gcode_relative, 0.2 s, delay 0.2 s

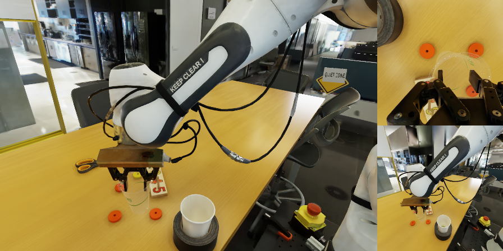R 510 219 92, 2 1 -100, 67 74 2, 51. Camera 112 459 516, 59 -68 -44, -74 -67 5

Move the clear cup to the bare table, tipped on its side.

G91 G1 X-4.3 Y-30.1 Z34.8 A2.5 B2.8 C-2.8 S51.0
